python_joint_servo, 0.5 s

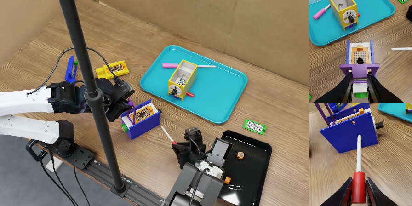R joints 2 69 11 1 -59 -30, 193 -99 85, 27 86 -43, 83 -43 -34, 15. L joints -47 41 34 -37 -16 -14, 195 100 189, 67 -35 -66, -46 -89 0, 18. Camera -259 -285 1067, 48 29 -83, 51 -86 -1
right.servo_j([0.031, 1.207, 0.188, 0.017, -1.027, -0.517])
right.gripper.move(0.015)
left.servo_j([-0.829, 0.708, 0.589, -0.638, -0.275, -0.252])
left.gripper.move(0.018)

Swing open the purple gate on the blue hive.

right.gripper.move(0.000)
left.servo_j([-0.836, 0.715, 0.590, -0.636, -0.281, -0.257])
left.gripper.move(0.034)
